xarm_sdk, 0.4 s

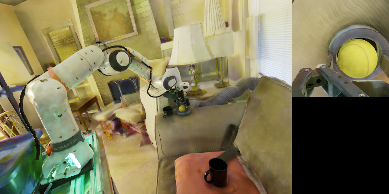R 732 240 277, 11 3 -99, -20 98 1, 81. Camera 190 -641 801, 28 90 -33, 90 -37 -24
arm.set_servo_cartesian([731.5, 240.4, 276.7, 179.7, 6.8, -168.3])
arm.set_gripper_position(775)

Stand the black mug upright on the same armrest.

arm.set_servo_cartesian([724.2, 223.1, 341.8, 179.5, 7.2, -168.8])
arm.set_gripper_position(772)
